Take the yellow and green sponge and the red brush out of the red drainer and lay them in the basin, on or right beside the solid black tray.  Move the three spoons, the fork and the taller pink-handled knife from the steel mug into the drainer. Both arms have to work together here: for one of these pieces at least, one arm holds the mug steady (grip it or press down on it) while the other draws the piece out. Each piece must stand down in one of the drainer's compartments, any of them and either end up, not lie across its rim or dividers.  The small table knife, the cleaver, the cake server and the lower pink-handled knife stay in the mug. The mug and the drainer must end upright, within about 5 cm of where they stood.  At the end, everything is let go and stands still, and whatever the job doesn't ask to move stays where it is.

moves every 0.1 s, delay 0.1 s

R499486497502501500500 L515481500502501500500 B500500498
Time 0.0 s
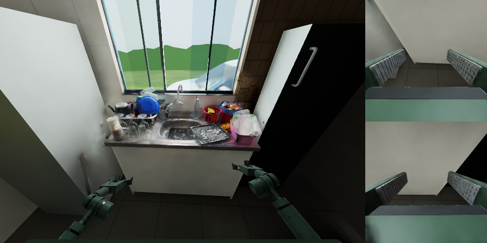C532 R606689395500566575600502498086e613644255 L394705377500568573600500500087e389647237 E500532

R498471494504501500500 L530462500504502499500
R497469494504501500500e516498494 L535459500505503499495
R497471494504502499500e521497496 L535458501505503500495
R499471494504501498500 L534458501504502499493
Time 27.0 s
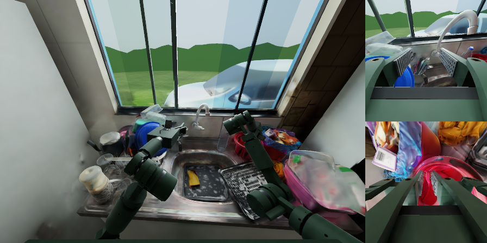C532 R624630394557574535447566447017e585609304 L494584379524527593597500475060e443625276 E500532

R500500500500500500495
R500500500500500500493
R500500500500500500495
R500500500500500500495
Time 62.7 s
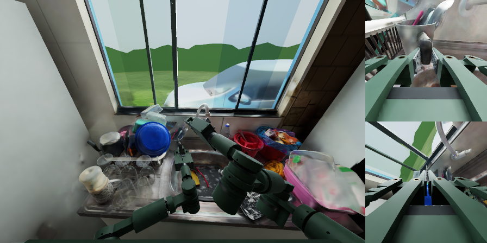C532 R506575371468527591559581496002e586604306 L497643394489535593599500512023e443625276 E500532

R514500504498502501500e504503500
R550502511494507502500e510508498
R585508514490512503500e517515496
R599515511488514505500e519517494
R590519504488513504500e517515494
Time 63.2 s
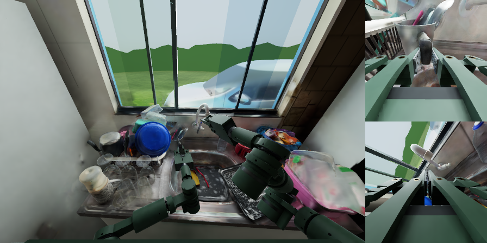C532 R539578376481539590552582476002e591608305 L497643394489535593599500512023e443625276 E500532

R559515499492508503500e511509496
R520506499498502501500e505505498
R503502500
hold
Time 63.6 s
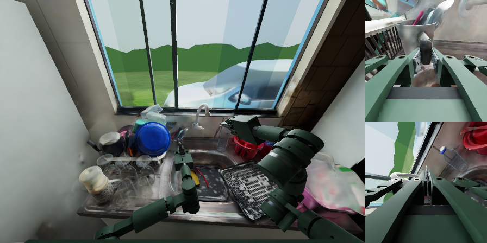C532 R554582376487545588549581467002e595611304 L496643394489535593599500512023e443625276 E500532

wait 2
R510500504499502500500e502498502
R537502513496507500500e509496504
R568505521493512501500e518495506
R590508522491516502500e525494506
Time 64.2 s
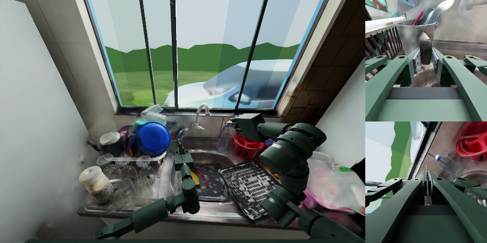C532 R566583380493549587546579459002e598610305 L496643394489535593599500512023e443625276 E500532

R599511517490517503500e528492506
R597512508490515505500e528492505
R586512500490513507500e525492504
R565511497492510506500e519493503
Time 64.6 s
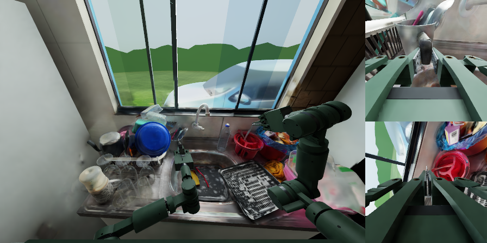C532 R613589385511564576526572436002e610607307 L496643394489535593599500512023e443625276 E500532

R537506497496505504500e512497501
R512502498e505500500
R502500500
hold
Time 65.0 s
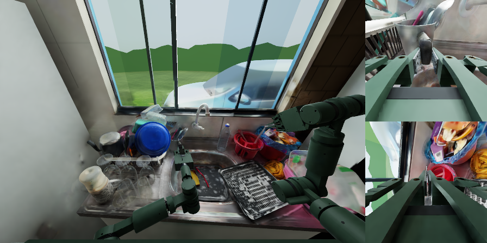C532 R622591385512567573521571432002e614605308 L496643394489535593599500512023e443625276 E500532

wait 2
R500506501497500500500
R500512502494500501500
R500512503494500501500
R500512503494500501500
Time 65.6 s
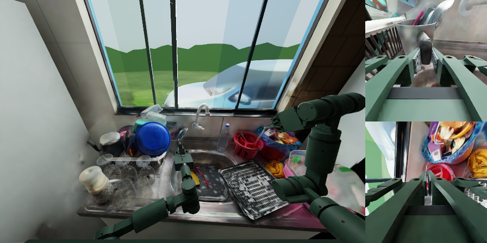C532 R622595386511572569520566428002e614605308 L496643394489535593599500512023e443625276 E500532

R500512503495500501500
R500512503495500500500
R499513502497500500500
R499512502
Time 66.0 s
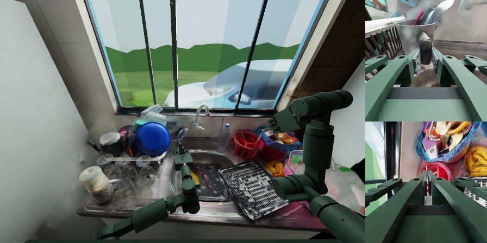C532 R622600387511576564520561423002e614605308 L496643394489535593599500512023e443625276 E500532

R499513502
R498513502
R498513501e505509493
R499513501e506509493
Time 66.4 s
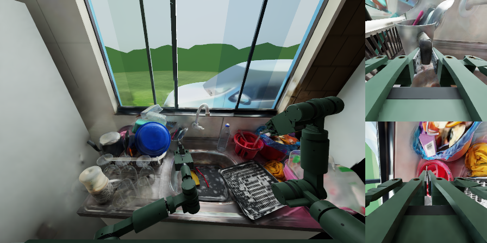C532 R621606388510576564520561423002e614609306 L496643394489535593599500512023e443625276 E500532

R500513502
R498513502
R498513501
R499513501
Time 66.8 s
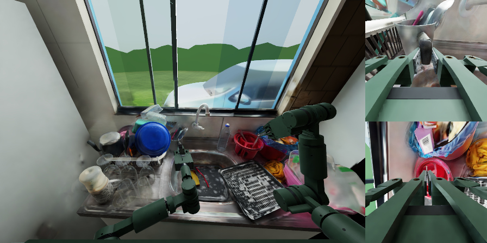C532 R621611389511576564520561423002e615613303 L496643394489535593599500512023e443625276 E500532

R499513502
R498513502
R498513501
R499514501
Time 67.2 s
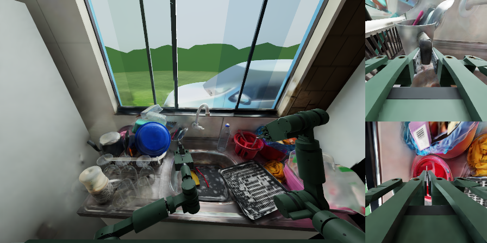C532 R620617389511576564520561423002e615616300 L496643394489535593599500512023e443625276 E500532

R499508501500500500532
R500502500500500500532
R500500500500500500524
R500500500500500500507
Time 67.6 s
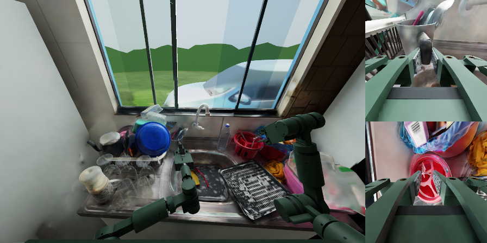C532 R620619390511576564520561423032e615618299 L496643394489535593599500512023e443625276 E500532

hold
hold
hold
R498492492
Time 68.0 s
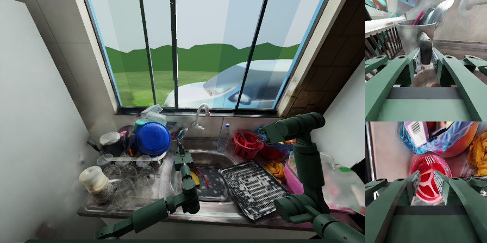C532 R620619390511576564520561423032e614617299 L496643394489535593599500512023e443625276 E500532

R497484483
R493479480500501502500
R489476478501503504500
R485471475502504506500
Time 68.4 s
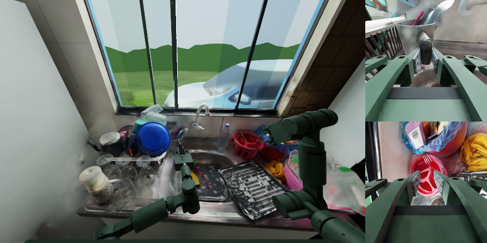C532 R617611380510577563516561423032e611613303 L496643394489535593599500512023e443625276 E500532

R482469473501505508500
R481468474502506509500
R481469475502505509500
R489483487501502505500
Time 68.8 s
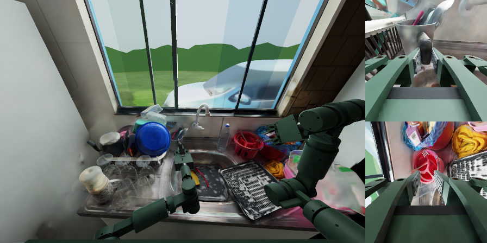C532 R609598368505577564501564423032e605606308 L496643394489535593599500512023e443625276 E500532

R497495499
hold
hold
R499501502e500502499
R495502508502500499500e498506497
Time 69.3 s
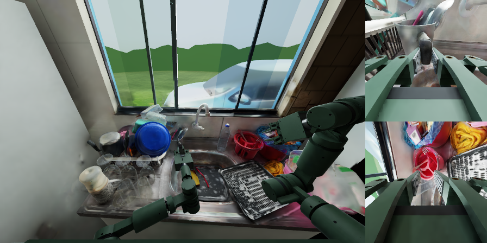C532 R608597368504577564501564423032e603605309 L496643394489535593599500512023e443625276 E500532

R490504515504499497500e496512493
R485508520504498497500e495516490
R479510524505497497500e494519488
R473512527507496496500e493522484
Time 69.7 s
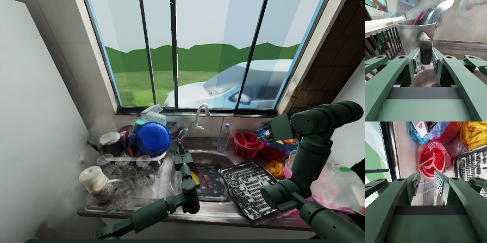C532 R601599377506571570506570429032e601611305 L496643394489535593599500512023e443625276 E500532

R467514528508495495500e492525481
R461515527508493496500e491525479
R454517524508492496500e490525477
R449517520509491496500e490524475
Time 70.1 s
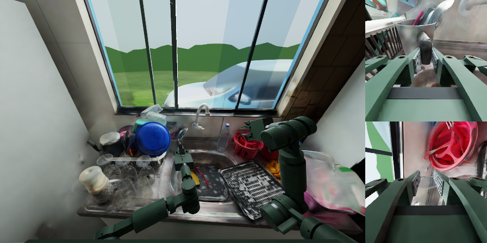C532 R587603389503561579516578439032e598620298 L496643394489535593599500512023e443625276 E500532

R445517515509490497500e490523473
R444516509508490498500e490521474
R443515504508489499500e491518475
R445513500507490500500e492516476
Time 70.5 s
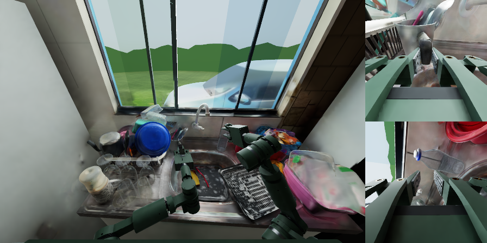C532 R559610395490547588528586457032e593630286 L496643394489535593599500512023e443625276 E500532

R451511496506491500500e492512479
R459508494505492500500e494510482
R470507494503494500500e496507487
R483504496502497500500e498504492
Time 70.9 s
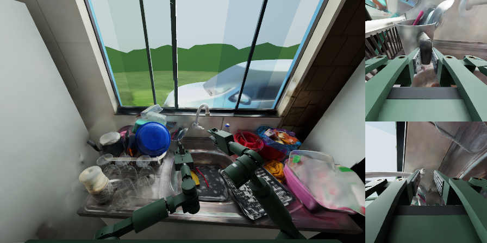C532 R540613393479540589532589468032e590634278 L496643394489535593599500512023e443625276 E500532

R494502499e499501497
hold
hold
hold
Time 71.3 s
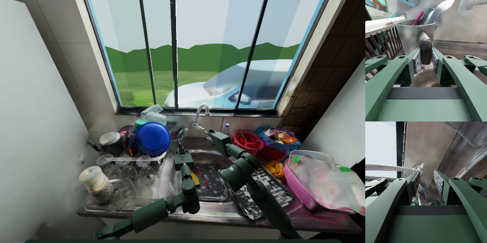C532 R539613393479540589533589468032e590635277 L496643394489535593599500512023e443625276 E500532

hold
R499500501e502500500
R495499506502498499500e504500501
R490497512505497499500e506501500
R487498516507496498500e508501500
R483499518509494497500e510501501
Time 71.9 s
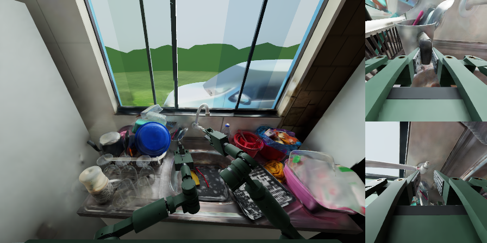C532 R534612398475533591535591477032e592635277 L496643394489535593599500512023e443625276 E500532

R480502519509494497500e512500502
R478504518509493497500e512500503
R477506515509491496500e512500502
R478510512508491497500e513500502
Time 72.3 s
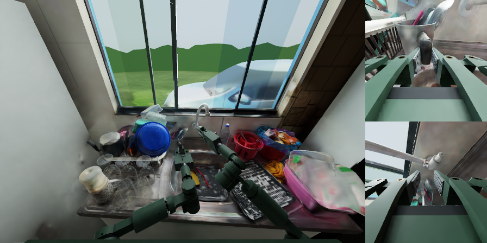C532 R524613405465520591541591495032e597635278 L496643394489535593599500512023e443625276 E500532

R479512509508491497500e513500502
R481514506507491497500e512499501
R484515504505492497500e510499501
R488514502504493497500e508499501
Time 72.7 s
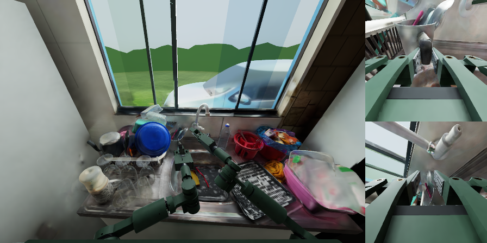C532 R514618408453512587544589511032e602635278 L496643394489535593599500512023e443625276 E500532

R491510500503495498500e507500501
R495507500502497499500e504500500
R499503500e502500500
hold
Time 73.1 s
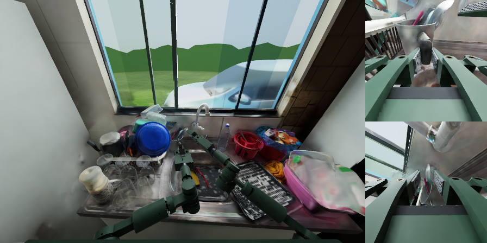C532 R512621408448510585545588517032e604635279 L496643394489535593599500512023e443625276 E500532

hold
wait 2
R497501505
R494501510
R493500511
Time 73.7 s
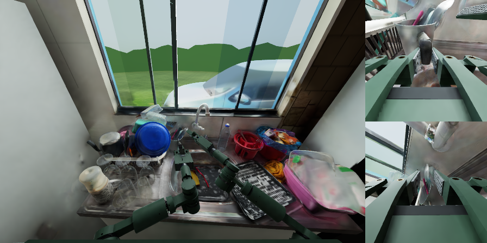C532 R511621410448510585545588517032e602634280 L496643394489535593599500512023e443625276 E500532

R493501511
R493501511
R493501511
R494501511499501500500
